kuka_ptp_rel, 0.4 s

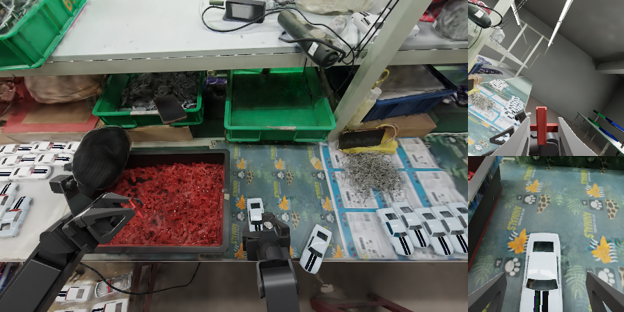R joints -29 27 9 -78 -30 2 49, 605 -332 81, 82 8 -56, 9 -100 0, 71. L joints 54 -1 -33 47 95 -47 -38, 584 -78 292, 16 -92 36, -82 7 56, 24. Camera 484 -276 634, 52 3 -85, 0 -100 -4

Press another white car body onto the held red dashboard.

R: PTP_REL {A1 0.77, A2 -0.58, A3 0.41, A4 1.11, A5 0.88, A6 -0.64, A7 -2.01}
R: GRIP(72.1)
L: GRIP(10.2)
